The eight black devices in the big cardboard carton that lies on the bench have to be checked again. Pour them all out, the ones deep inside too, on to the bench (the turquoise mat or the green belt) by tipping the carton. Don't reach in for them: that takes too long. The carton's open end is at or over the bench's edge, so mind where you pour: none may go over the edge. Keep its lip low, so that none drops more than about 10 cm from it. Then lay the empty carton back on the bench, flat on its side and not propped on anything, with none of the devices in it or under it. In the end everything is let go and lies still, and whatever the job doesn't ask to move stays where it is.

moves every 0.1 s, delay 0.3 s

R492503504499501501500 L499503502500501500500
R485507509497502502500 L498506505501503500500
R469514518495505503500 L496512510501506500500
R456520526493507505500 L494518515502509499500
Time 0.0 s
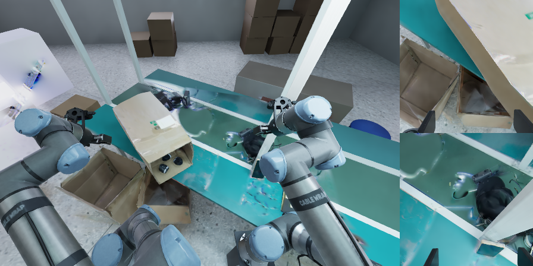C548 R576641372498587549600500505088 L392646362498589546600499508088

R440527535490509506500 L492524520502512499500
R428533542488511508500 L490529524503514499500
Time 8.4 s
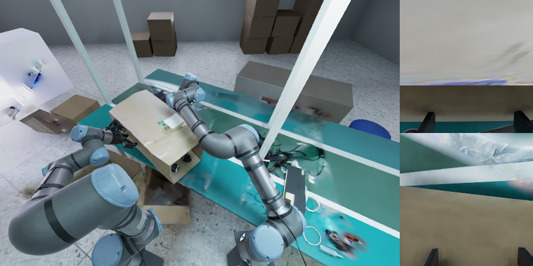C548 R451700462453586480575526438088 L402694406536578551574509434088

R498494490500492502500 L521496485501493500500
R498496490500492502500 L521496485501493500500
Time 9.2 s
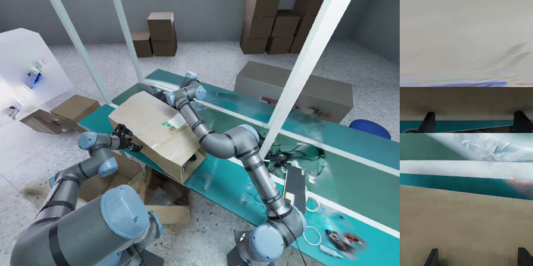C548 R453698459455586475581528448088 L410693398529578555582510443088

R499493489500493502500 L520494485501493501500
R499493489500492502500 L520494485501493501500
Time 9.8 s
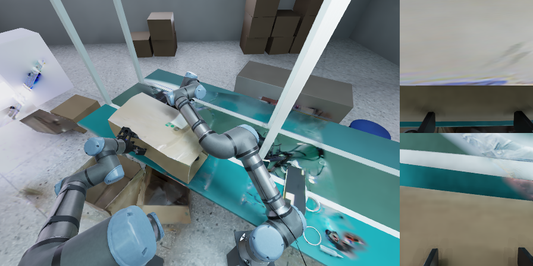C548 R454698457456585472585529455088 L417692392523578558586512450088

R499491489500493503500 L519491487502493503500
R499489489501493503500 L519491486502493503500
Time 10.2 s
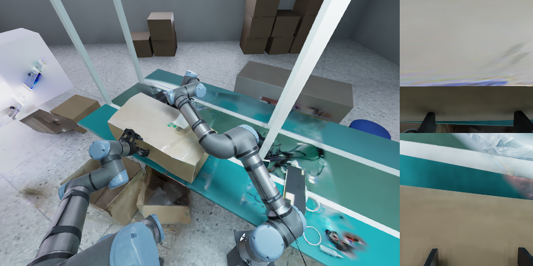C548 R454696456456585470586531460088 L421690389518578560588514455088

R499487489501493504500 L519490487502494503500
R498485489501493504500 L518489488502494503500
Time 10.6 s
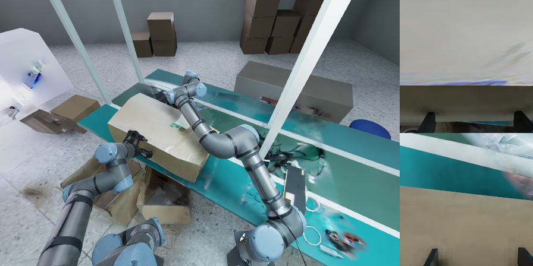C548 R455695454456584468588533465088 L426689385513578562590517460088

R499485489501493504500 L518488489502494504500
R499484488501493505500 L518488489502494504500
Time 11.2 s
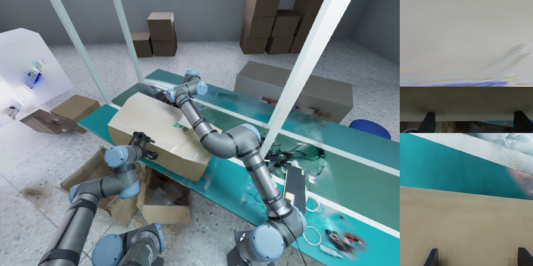C548 R455691452455583466589537473088 L432685380505577563592521468088

R499479487501492507500 L521481487503493506500
R499477487502492508500 L522479487503492507500
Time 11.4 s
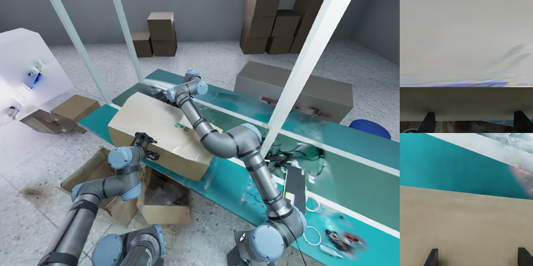C548 R455690451455582465589539475088 L434684379502577564593523470088

R499477486501492508500 L522479487503492507500
R499477486501492508500 L521479488503493508500
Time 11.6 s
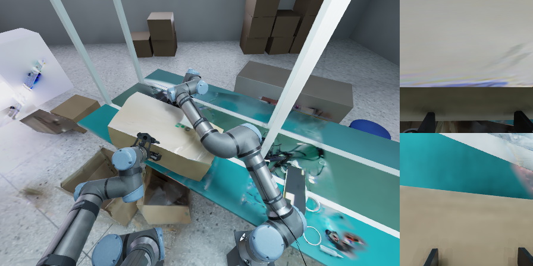C548 R456688450454581464589541478088 L436683377498577564593525473088

R499478487501492508500 L519480489502493508500
R499479487501493508500 L518481490502494507500
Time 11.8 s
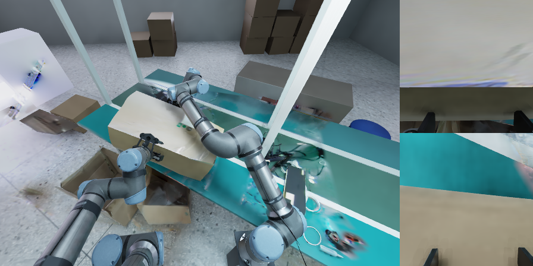C548 R456686449453580464588544481088 L438681375494576565593528476088

R498480488501493508500 L516482491502494507500
R498481489501494508500 L515483492502495507500
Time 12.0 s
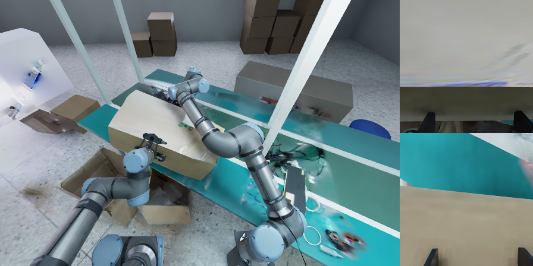C548 R456684447451579463587546484088 L441679374489575565593531479088

R498482490501495507500 L513485494502495506500
R498483491500495506500 L511486495502496506500
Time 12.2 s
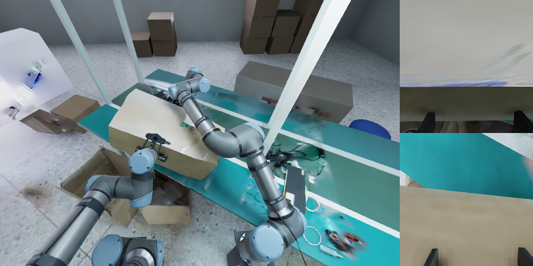C548 R456682446450578462586549487088 L443677372485574565592534482088

R498485491500496505500 L509488496502497505500
R498486492500497505500 L508490496501497504500
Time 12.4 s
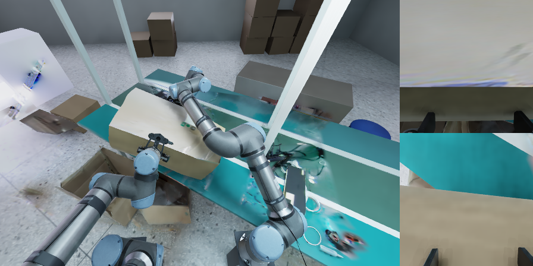C548 R456680445448576461585552489088 L445675371482573565592537484088

R498489493500498504500 L505492498501498503500
R498491495 L503494499
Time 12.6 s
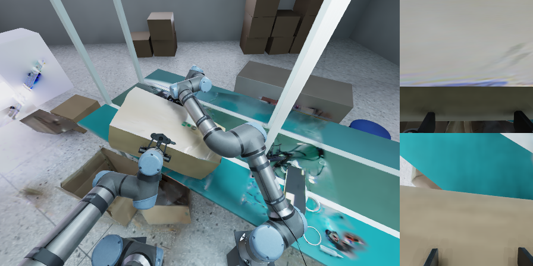C548 R456679445447575460584554491088 L446673370479573565591539486088

R498493496 L502496500
R498494496 L501497500
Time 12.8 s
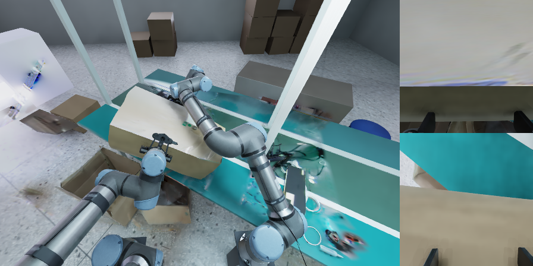C548 R456678444446574460583556492088 L447672369476572565590542487088

R498494496 L500497501
R499495497 L500498501
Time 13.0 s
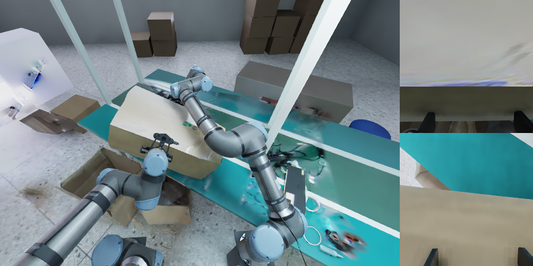C548 R456677444446574460582557492088 L448672369476572565590542488088

R499495497 L500498501
R499495497 L500498501
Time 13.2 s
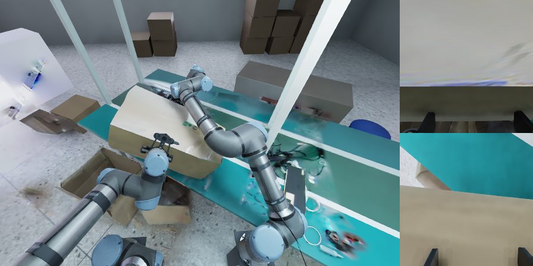C548 R456677444445573460582557492088 L448672369475571565590542488088

R499495497 L500498501
R498495497 L500498501
R498495497 L500498501
R498495497 L500498501
R501493497 L502496501
R503491496500499502500 L505493501501500502500
R507487496500499504500 L509490501501500504500
R510484496501499506500 L513487501501500505500
R512482496501499507500 L515485501501500507500
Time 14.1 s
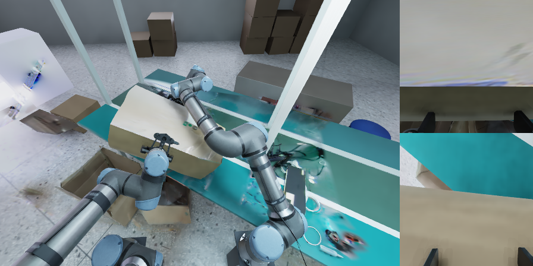C548 R456677444445573460582557493088 L448672369475571565590542488088

R513481497501499508500 L516484501501500507500
R514480497501500508500 L516484501502500508500
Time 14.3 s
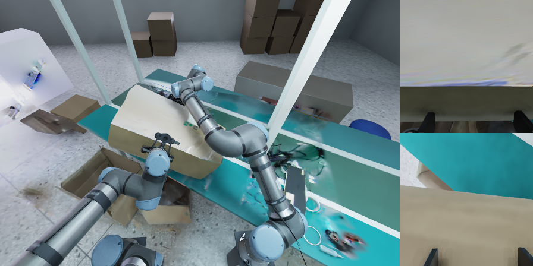C548 R457676444444573460581558493088 L449671369474571566589544488088

R514480497501500509500 L517484501502500508500
R513480498501500509500 L516484502502500508500
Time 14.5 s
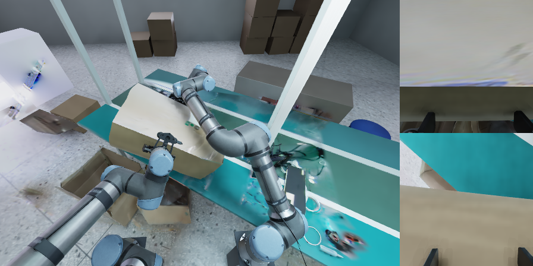C548 R459674444442571460579561493088 L451669369472570566588547488088

R513480498501499509500 L516484502502500508500
R512480499501499509500 L514484503501500508500
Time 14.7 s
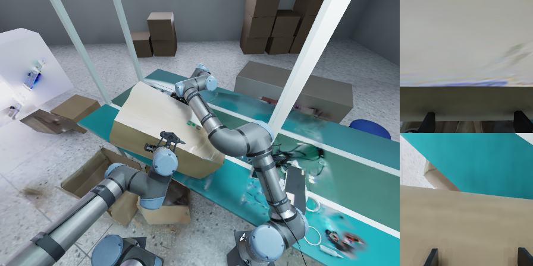C548 R460673444440570460578563493088 L453668369470569566586549488088

R511481499501499509500 L513484503501500508500
R510481499501500509500 L512485503501500508500
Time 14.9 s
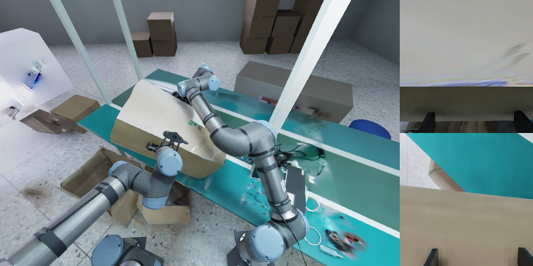C548 R462671444438568461575565494088 L455666369468567567585552488088

R508482499501500509500 L511485503501500508500
R508482500501500509500 L510486504502500508500
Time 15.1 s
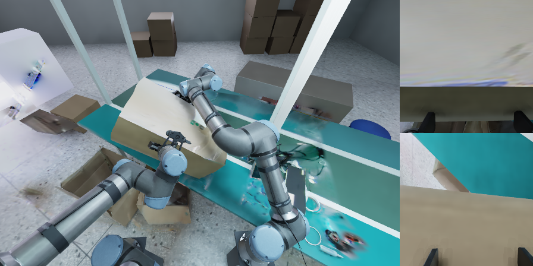C548 R464669444436566461573568494088 L456664369466566567583555488088

R507482500501500509500 L510486505502500509500
R507481501501500510500 L509486505502500509500
